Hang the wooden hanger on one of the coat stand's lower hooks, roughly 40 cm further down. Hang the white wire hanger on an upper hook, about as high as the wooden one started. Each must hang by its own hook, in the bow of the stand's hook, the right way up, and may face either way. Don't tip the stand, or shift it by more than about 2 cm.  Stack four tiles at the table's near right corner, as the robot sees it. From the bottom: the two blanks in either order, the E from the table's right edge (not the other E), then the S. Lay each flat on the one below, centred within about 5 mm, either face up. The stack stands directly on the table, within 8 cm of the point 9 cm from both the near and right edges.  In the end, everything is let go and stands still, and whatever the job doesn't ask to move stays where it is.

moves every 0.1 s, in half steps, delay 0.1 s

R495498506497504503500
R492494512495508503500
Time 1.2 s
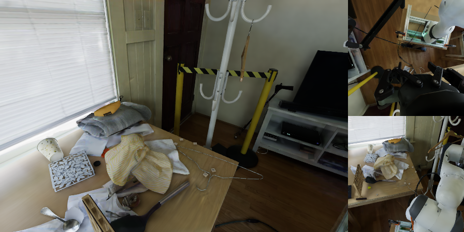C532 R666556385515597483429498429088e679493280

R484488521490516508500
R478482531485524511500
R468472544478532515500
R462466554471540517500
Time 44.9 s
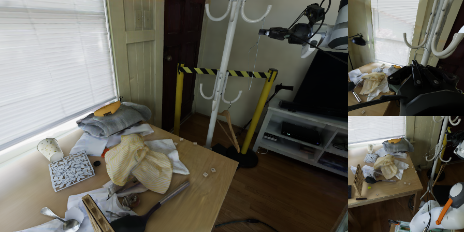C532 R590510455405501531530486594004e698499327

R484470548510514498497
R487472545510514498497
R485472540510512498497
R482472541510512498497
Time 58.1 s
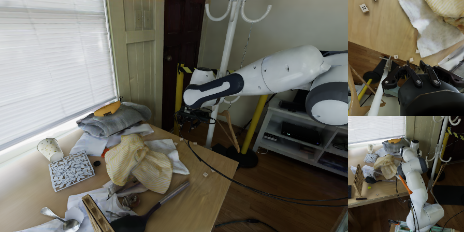C532 R520636438488599508402487511041e597531343

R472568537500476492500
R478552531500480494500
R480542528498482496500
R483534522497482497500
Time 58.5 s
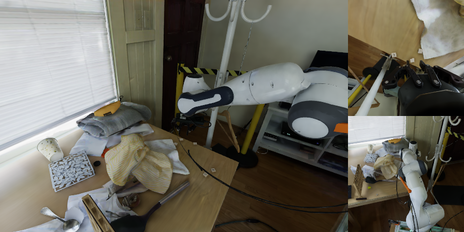C532 R517645442494599509400494504041e594543348

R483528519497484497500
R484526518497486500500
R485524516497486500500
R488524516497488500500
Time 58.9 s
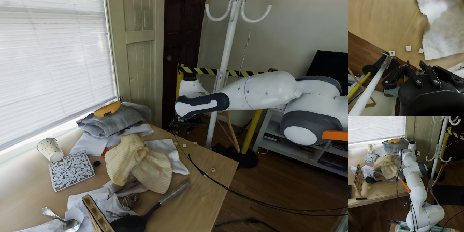C532 R516649444498600509400498500041e593550351

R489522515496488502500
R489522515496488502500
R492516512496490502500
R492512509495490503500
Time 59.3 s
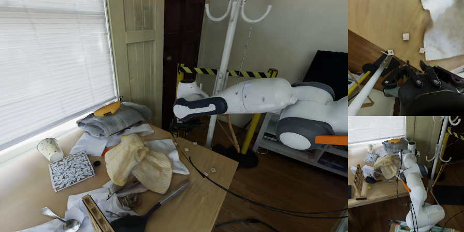C532 R515652445500600509400500497041e593555352

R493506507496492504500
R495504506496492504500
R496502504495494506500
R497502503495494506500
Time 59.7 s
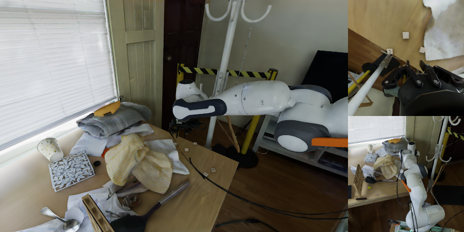C532 R515653446500600509400500496041e594557353

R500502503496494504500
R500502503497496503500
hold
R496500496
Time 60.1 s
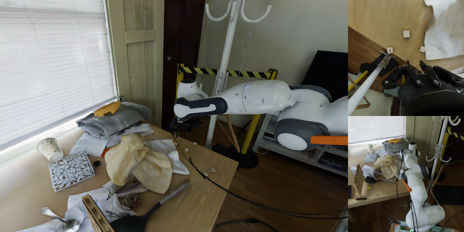C532 R515653446498600508400498494041e595558355

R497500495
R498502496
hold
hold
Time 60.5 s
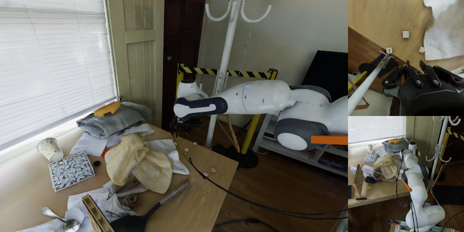C532 R514653446498600507400498494041e595557354

hold
R507500477499498499500
R513500455496498499500
R520500432494498500500
R526494421494498500500
R528486418493498502500
R530484422492500503500
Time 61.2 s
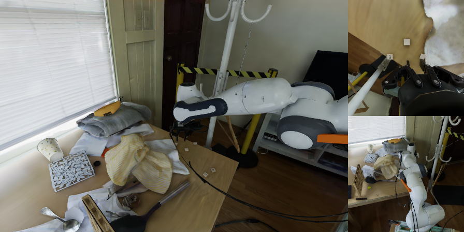C532 R515655439499600506400500492041e593553351

R528482442493500505500
R526486450493502505500
R523488456496502504500
R518490459496502504500
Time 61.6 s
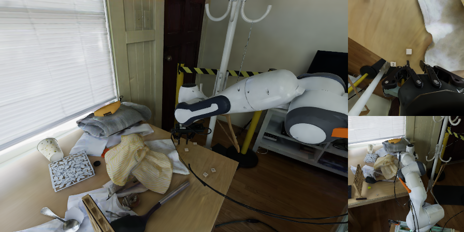C532 R518654432500600503400500491041e592545347

R514490461497500506500
R512490463497500506500
R512490465497502506500
R512488465496502507500
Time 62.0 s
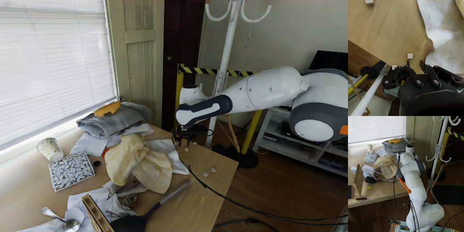C532 R519654429500600503400501490041e593541345

R511488470496502507500
R509488475497502506500
R508488483497502506500
R505490486
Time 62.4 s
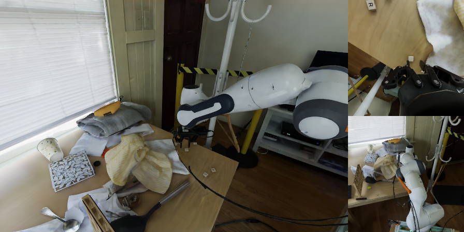C532 R520654426500600502400500490041e593539344

R504490487
R504490487
R505492488
R507496490
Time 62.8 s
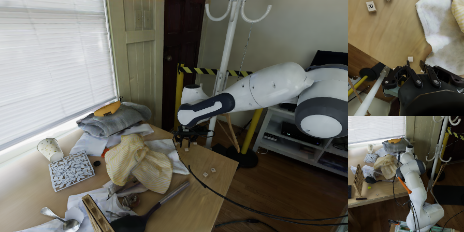C532 R520653426498600501400498491041e593538343

R507500493
R505502497
R503504500
hold
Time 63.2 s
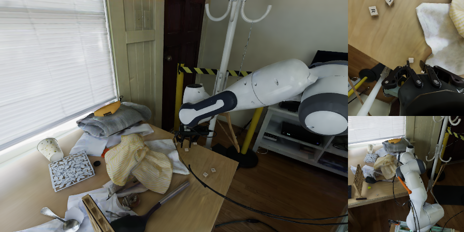C532 R521652424497600501400498491041e594535342

R497502503
R497500503
R496500504
R496500504
R497500503
R497500503
R497500503
R497500503
R497500503
R497502503
R497502503
R500504503
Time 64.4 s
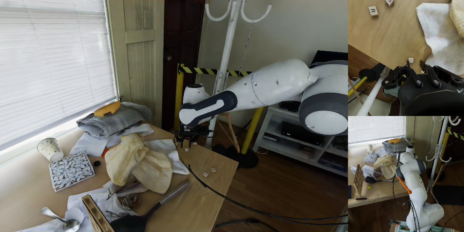C532 R521652424497600501400497491041e594535342

R500504503
R501504501
R504512501
R506518500500500497500
R508522500
R508522500498502496500
R507518501
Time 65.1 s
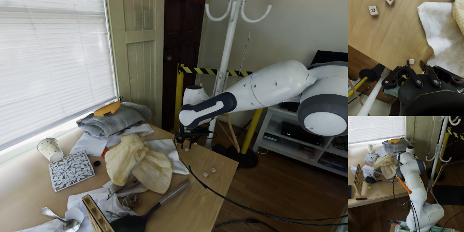C532 R521654424498600500400498491041e594536343

R507516501
R507516501
R507514501500504497500
R504510501
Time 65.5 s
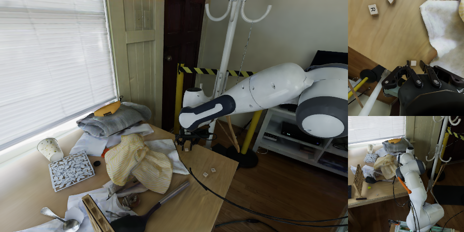C532 R522657423500600500400500491041e593537343

R503506503
R500502503
R499500504
R499500504
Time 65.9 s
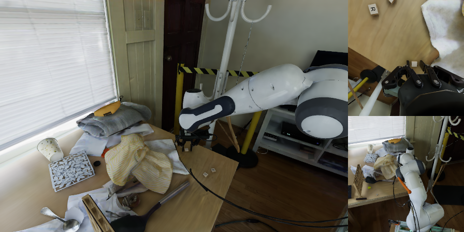C532 R523658423500600500400500491041e593538343

R502500504
hold
hold
hold
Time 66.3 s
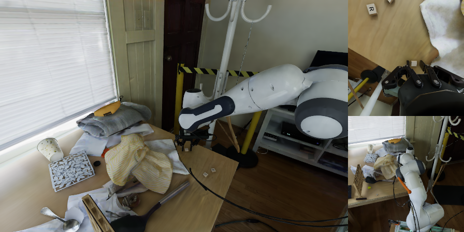C532 R523658424500600500400500493041e593538343

hold
hold
hold
R501498499500498500460
R501500499500498500460
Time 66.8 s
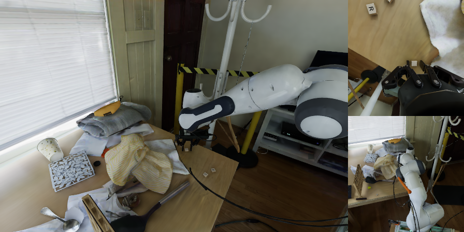C532 R523658424500600500400500493040e593538343

R501500499500498500462
R501500499500498500473
R501500499500498500483
R501500499500498500483
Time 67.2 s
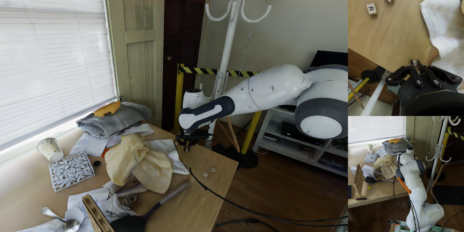C532 R523658424500600500400500493017e593538343

R501500499500498500483
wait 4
R505474497
R508450494500496500490
R534446480500490500490
R562448461499482499490
R581458449496478499490
R593470441497476500490
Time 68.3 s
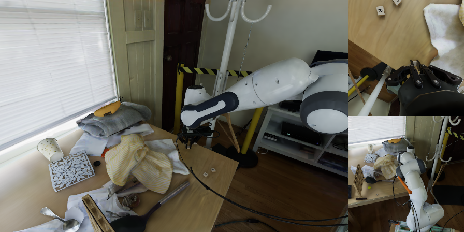C532 R526653423501600500401501487017e595533342

R599480435499476501490
R600484431500474503490
R600486428500474503490
R601484427500472503490
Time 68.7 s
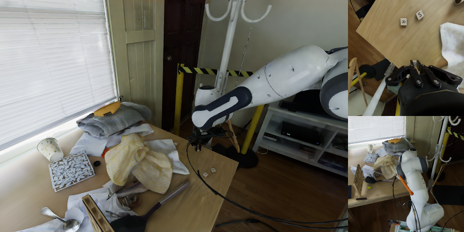C532 R538652417501600500403501474017e600523339

R598482430500474503490
R596482433500474503490
R587484439500476503490
R575486446500480503490
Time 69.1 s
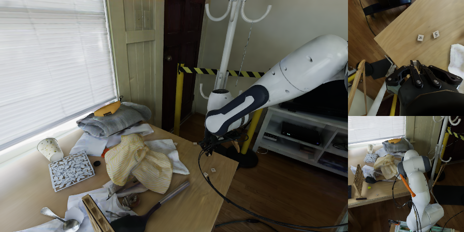C532 R551652410502600499408502461017e606514336

R561486456502484504490
R544496467502488504490
R530504476502492504490
R520508483502496504490
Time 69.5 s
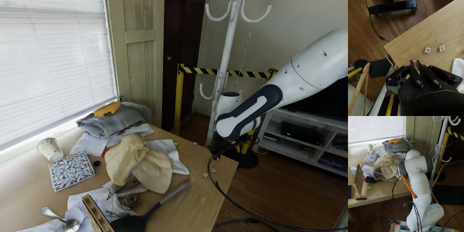C532 R559653404502600499411501454017e610509334

R516510491
R512506495
R508506500
R506508503
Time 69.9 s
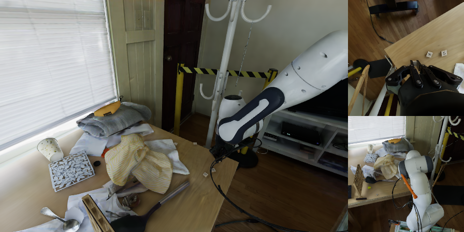C532 R561655402502600499412502452017e611509334

R503512503
R503514503
R504512504
R503510505
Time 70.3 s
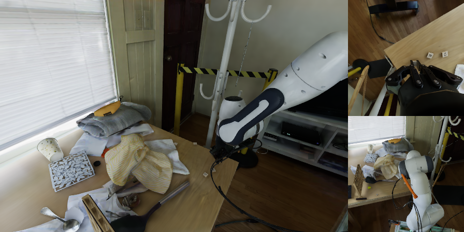C532 R562656402502600499413501452017e610509335

R503506505
R500504506
R500502506
R500502506
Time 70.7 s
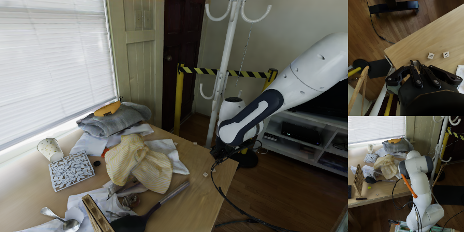C532 R562657402502600500413502451017e610510335

R500502503
hold
hold
hold
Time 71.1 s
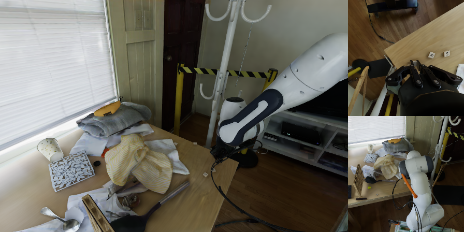C532 R562657402500600500412500452017e610510335

hold
hold
hold
hold
R500500500500498500516
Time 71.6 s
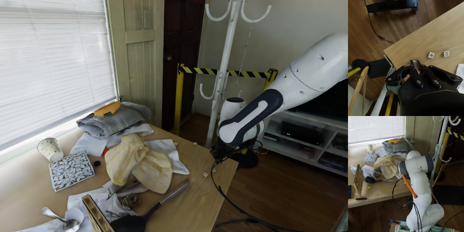C532 R562657402500600500412500453017e610510335

R500500500500498500516
R500500500500498500516
R500500500500500500508
hold
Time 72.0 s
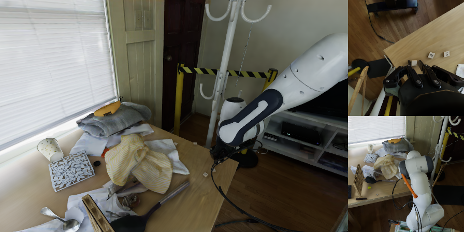C532 R562657402500600500412500452033e610510335

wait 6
R496474504500496500500
R490448508500494500500
R466448523500478500500
R445454537501464499500
R451468534498468496500
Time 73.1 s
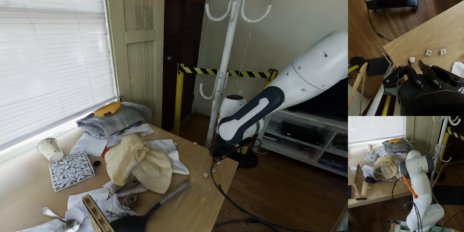C532 R559653404498600501415499448033e611509335

R445486540500464494500
R439500547498458493500
R450508544500464492500
R442512550500460492500
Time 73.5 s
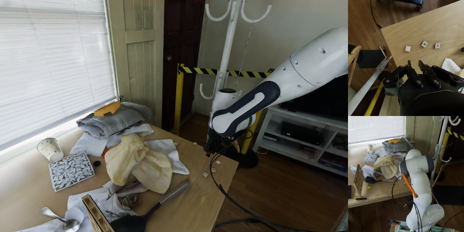C532 R550649408497600501425498434033e610511337

R436512556501456493500
R447510547501462493500
R440510551501460493500
R435510554500456492500
